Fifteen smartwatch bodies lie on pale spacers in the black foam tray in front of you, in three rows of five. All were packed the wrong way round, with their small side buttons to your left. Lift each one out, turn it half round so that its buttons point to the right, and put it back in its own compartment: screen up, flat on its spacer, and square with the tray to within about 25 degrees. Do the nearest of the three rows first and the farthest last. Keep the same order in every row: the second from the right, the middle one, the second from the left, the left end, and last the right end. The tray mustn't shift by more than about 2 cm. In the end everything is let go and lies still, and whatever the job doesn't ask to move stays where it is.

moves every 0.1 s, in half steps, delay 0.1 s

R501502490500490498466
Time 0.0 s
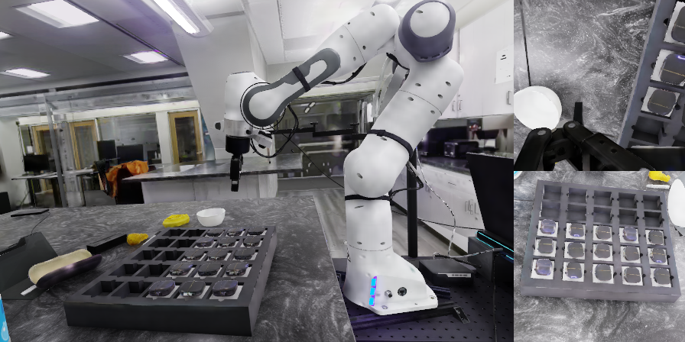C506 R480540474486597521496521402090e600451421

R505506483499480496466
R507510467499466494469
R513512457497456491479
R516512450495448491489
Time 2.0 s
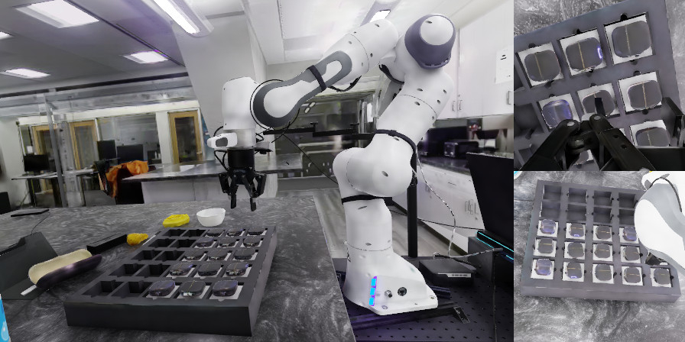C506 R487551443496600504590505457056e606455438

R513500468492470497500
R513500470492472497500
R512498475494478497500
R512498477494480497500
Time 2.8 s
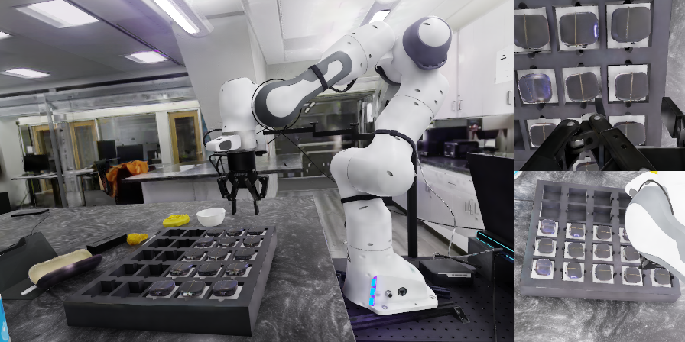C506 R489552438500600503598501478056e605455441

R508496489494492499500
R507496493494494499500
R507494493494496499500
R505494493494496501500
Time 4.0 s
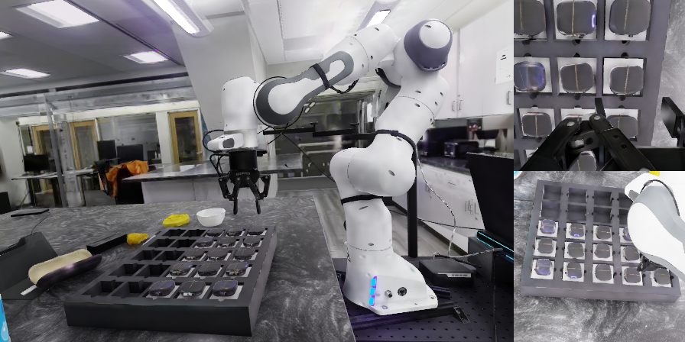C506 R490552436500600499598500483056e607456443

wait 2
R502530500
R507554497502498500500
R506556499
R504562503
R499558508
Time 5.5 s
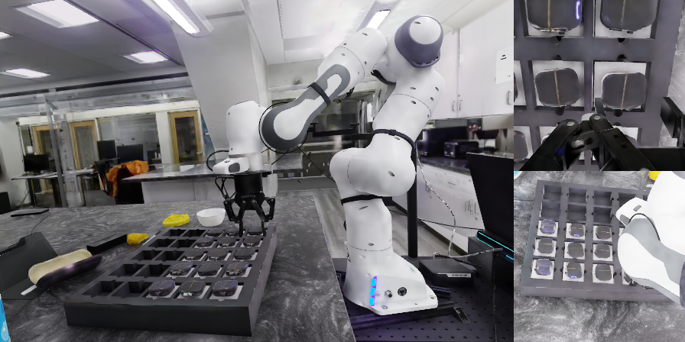C506 R493567433501600498599499484056e602454443

R492528515
R492524515
R492518515
R492512515e483494504
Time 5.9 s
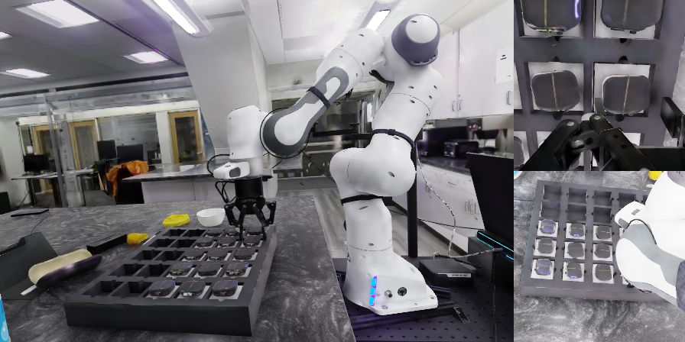C506 R493570433500600498599499484056e600453442

R492508515e487496504
R492506513
R493506507
R496504501
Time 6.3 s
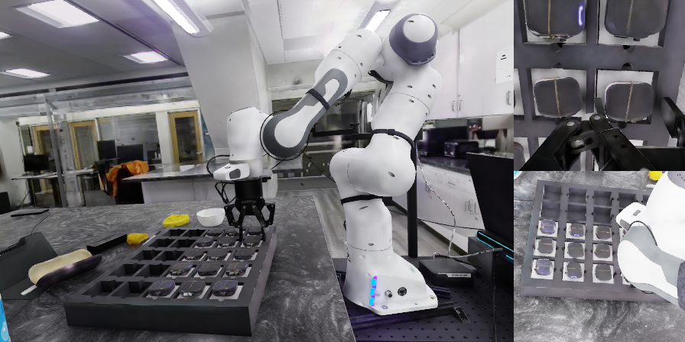C506 R492571435500600499599500485056e600453443

hold
hold
hold
hold
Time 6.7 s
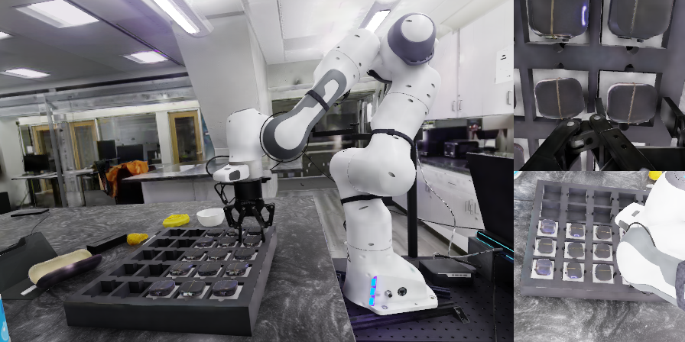C506 R492571435500600500599500485056e599452443

hold
R500498500500502500477
R500496502500500500477
R500496502500500500480
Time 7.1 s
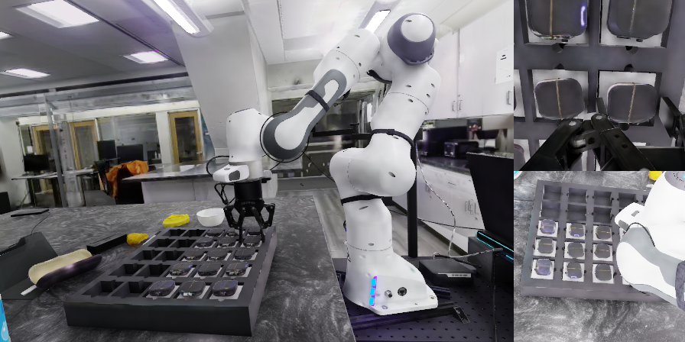C506 R492571435500600500599500485049e599452443

R500496500500500500488
R500482500500500500489
R500468500500500500489
R497450506500516500490
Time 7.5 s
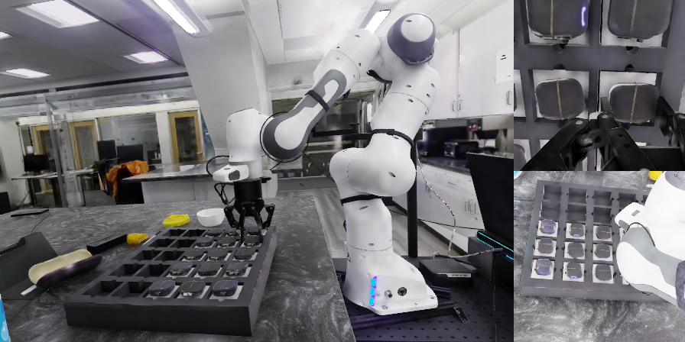C506 R491571435500600500599500484044e599452443

R495436509498534498490
R497446506498576498490
R502462502498614498490
R508480501500640498490
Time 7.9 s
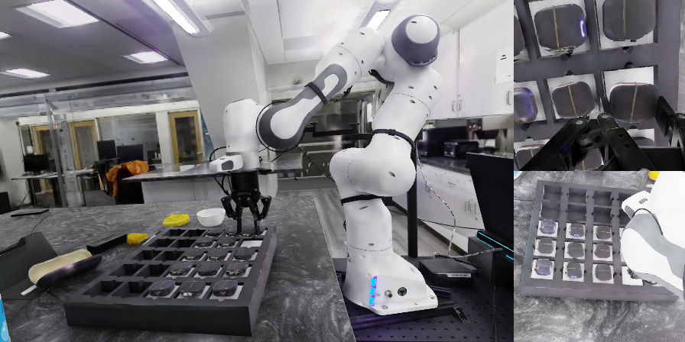C506 R489564436499600500593501462044e601453442

R512492502500652498490
R512498504499656496490
R510502503499658496490
R510506503498660498490
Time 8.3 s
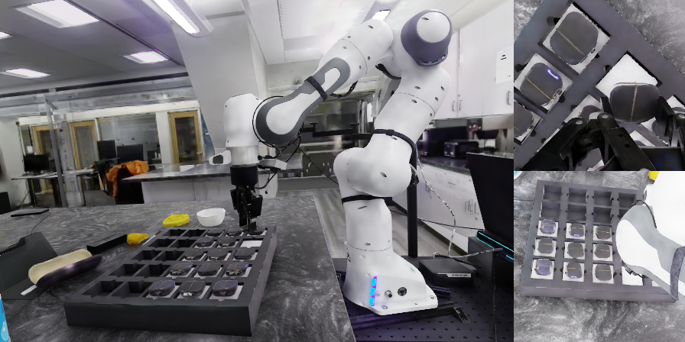C506 R489562436499600500541501409044e602453434

R508508503498660498490
R506510503500660498490
R506510503500660498490
R506510503500660498490
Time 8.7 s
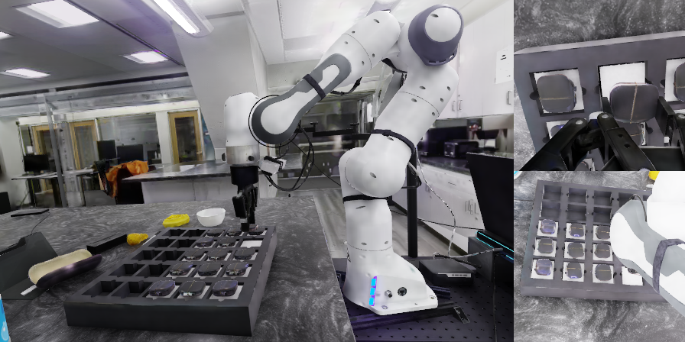C506 R490561436499600500462500408044e602452425

R506510503498660498490
R506510503498662498490
R506510503498662498490
R506522503498628498490
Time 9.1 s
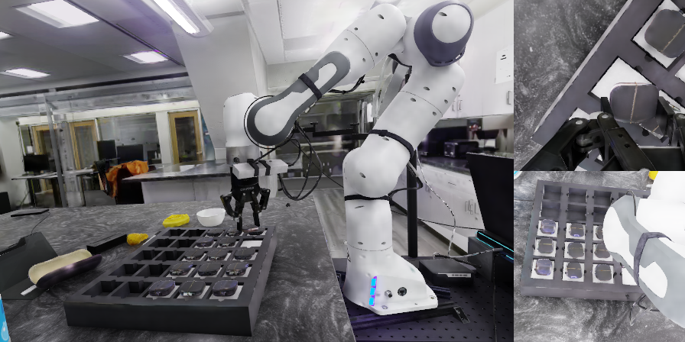C506 R490562436499600500406499465044e601452416

R506530503498594498490
R506534501498562498490
R506536501498536498490
R506536501498520498490
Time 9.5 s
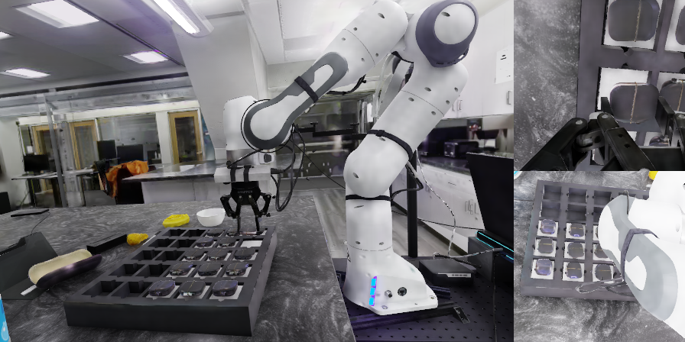C506 R490564436499600501401499512044e598452411

R506534501498510498490
R506532501498506498490
R506532501
R504532501
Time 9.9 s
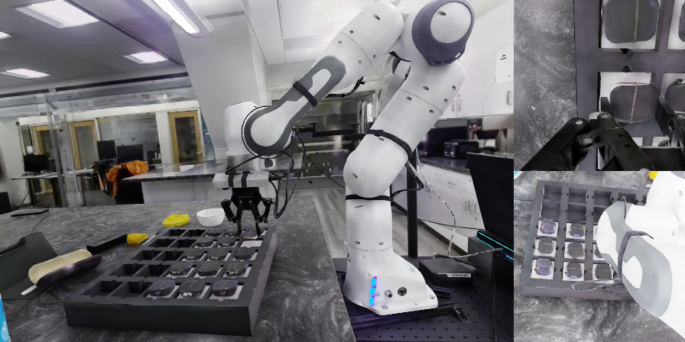C506 R490567436499600501401499517044e596451411

R504526501
R506520501
R506514501
R506512501
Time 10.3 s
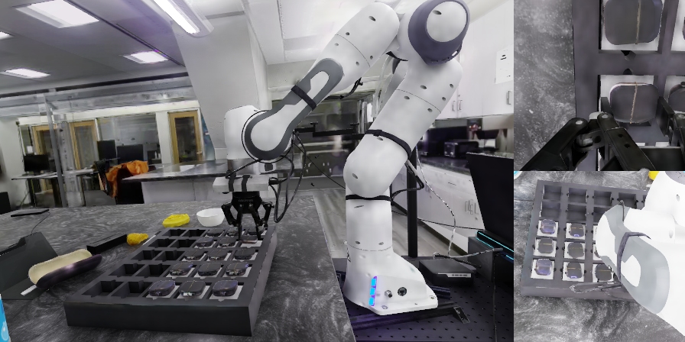C506 R490569436499600501401499517044e595450411

R506510501
R506510501
R504510503
R502508502
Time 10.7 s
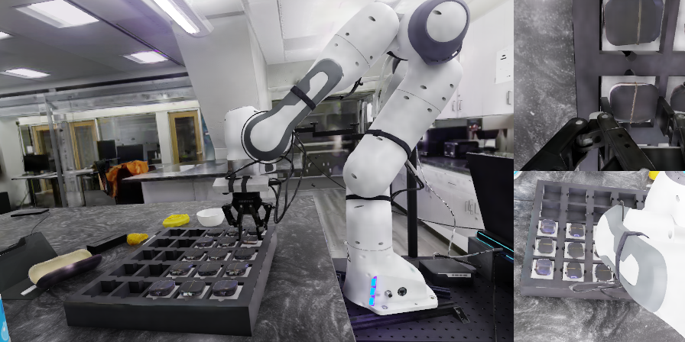C506 R490570436500600500402499518044e594450411

R502504502
hold
hold
hold
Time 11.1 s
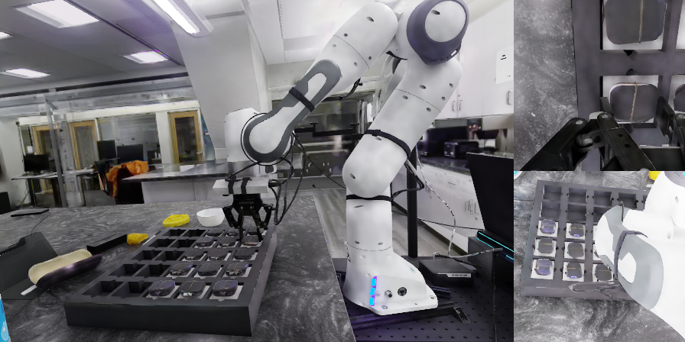C506 R491571437500600500402500519044e593450410

hold
R500496500500498500514
R500494500500500500512
R500478500500500500512
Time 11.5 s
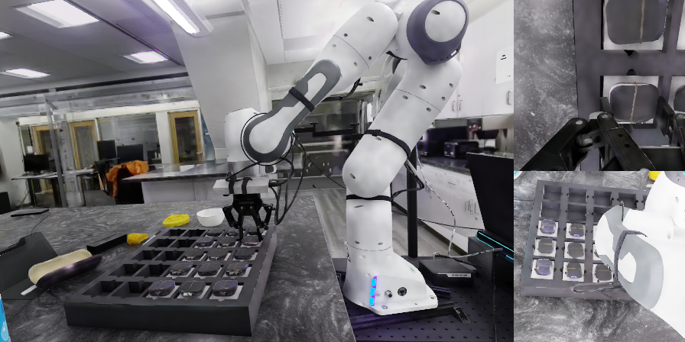C506 R491571437500600500402500518048e594450410

R500460500
R495452477
R495448453
R493460426500498498500
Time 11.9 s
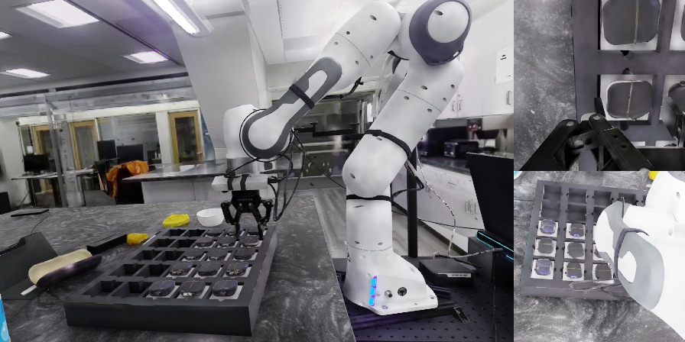C506 R490568436500600500402500518056e595451409

R492474408
R493484410500500498500
R496496420
R500502435500502498500
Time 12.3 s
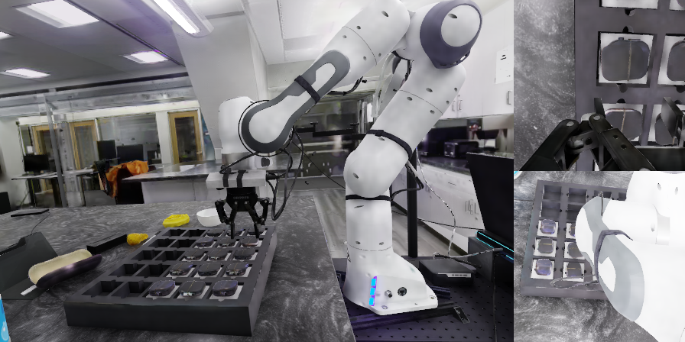C506 R487565425499600500401499514056e597452409

R498506445
R498504457
R497510469
R495514477
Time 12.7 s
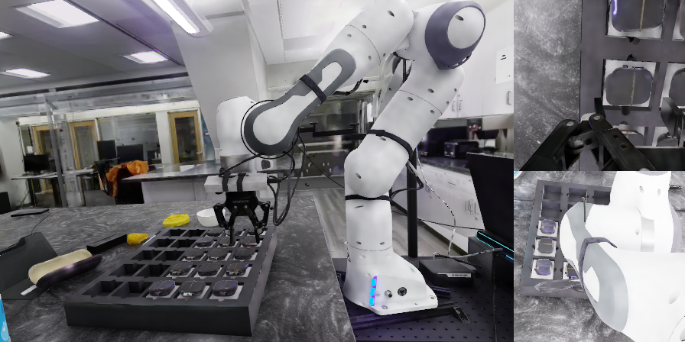C506 R488566419499600500401499513056e597452409

R495518481
R497522481
R498524484
R500524486
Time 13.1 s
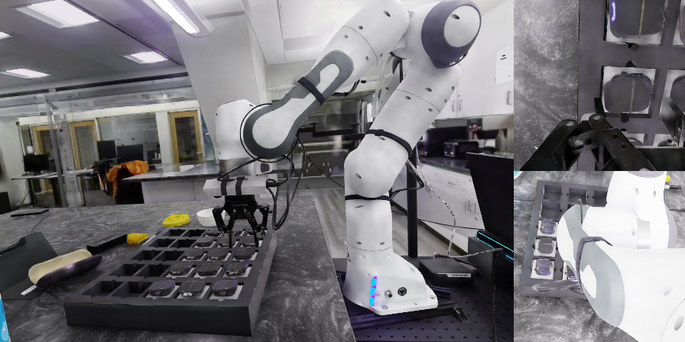C506 R487568418499600500401499513056e595451410

R502520488
R502514488
R502508488
R502504488
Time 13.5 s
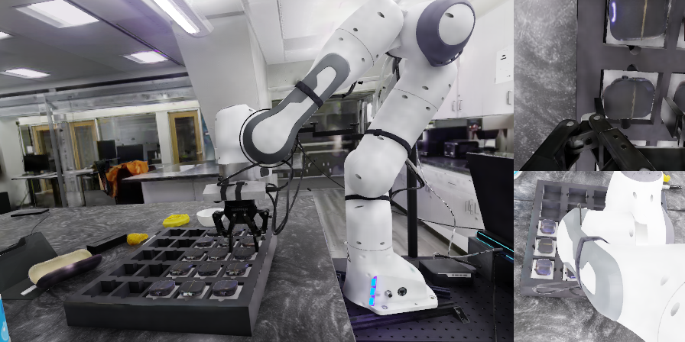C506 R487570418500600500401500513056e593450410

R502502488
R502502488
R502502488
R503502492
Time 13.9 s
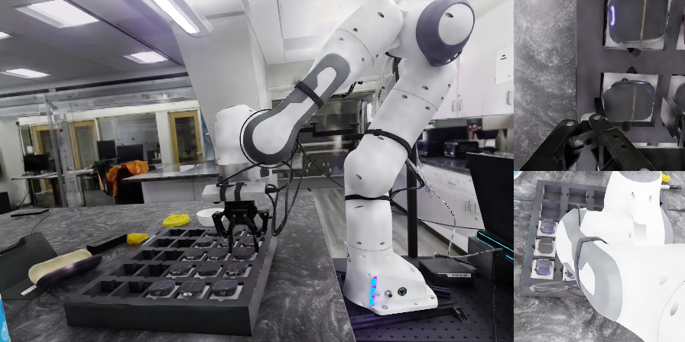C506 R487571417500600500401500515056e593450410

hold
hold
hold
hold
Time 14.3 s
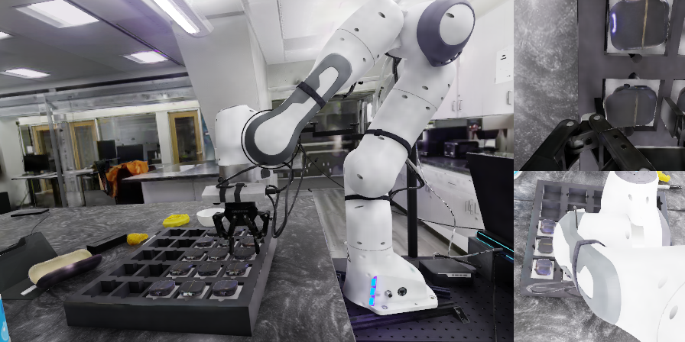C506 R487571416500600500401500516056e593450411

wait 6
R499500504500498500476
R499500504500500500476
R500498502500500500479
R500498502500500498488
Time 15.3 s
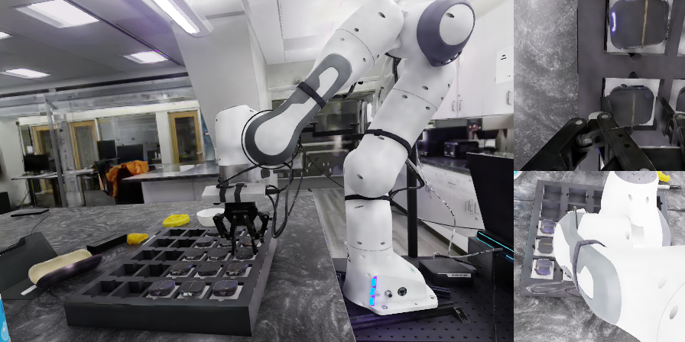C506 R487571416500600500401500516044e593450411

R500484502500500498489
R500470500500500498489
R500452502498482498490
R500434502498466498490
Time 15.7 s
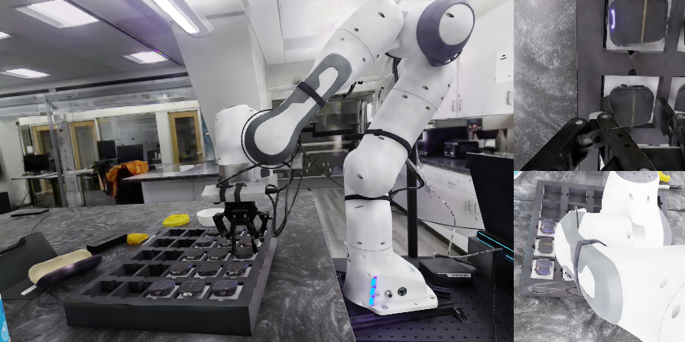C506 R487570417500600501401500515044e594450411

R500444500498422500490
R503458496498386500490
R505476493498360498490
R507488491498348498490
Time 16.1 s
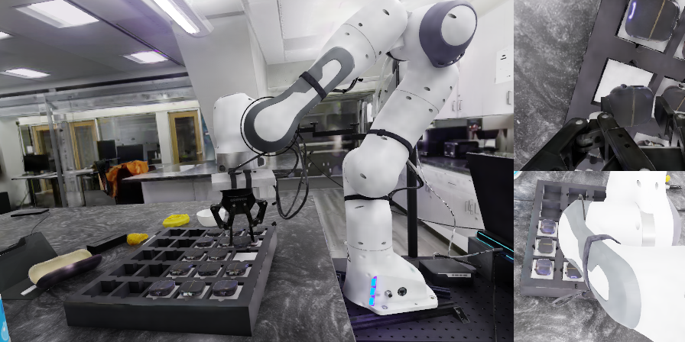C506 R486564418499600501403499478044e597451414

R507492493499344496490
R507496493499342496490
R507500495501340496490
R505502495501340496490
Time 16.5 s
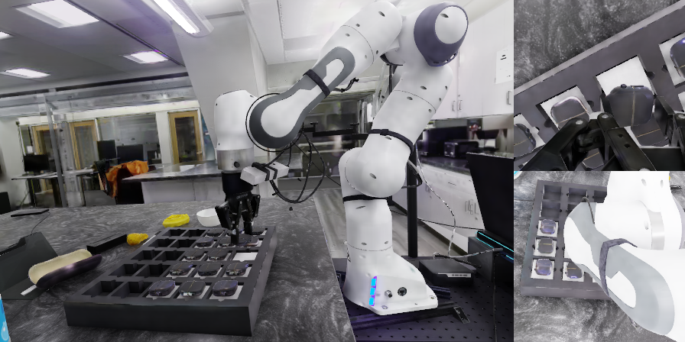C506 R486562418499600501446500416044e598450422

R503502494498340498490
R503500494498340498490
R501500494498338498490
R501500494498338498490
